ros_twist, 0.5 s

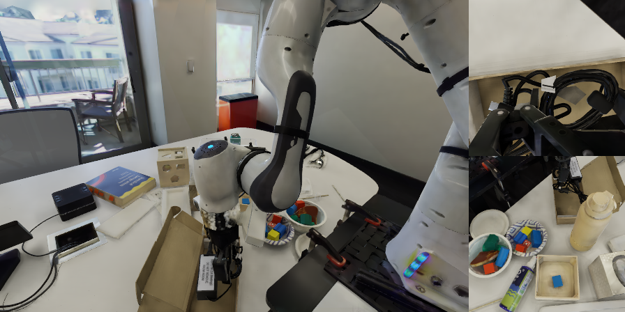R 319 282 101, -11 -8 -99, -62 79 1, 76. Camera 22 541 631, 67 -59 -46, -65 -76 2

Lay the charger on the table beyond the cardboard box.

twist: {linear: {x: 0.003, y: 0.003, z: 0.009}, angular: {x: 0.00, y: 0.00, z: 0.00}}
gripper: {position: 0.036}
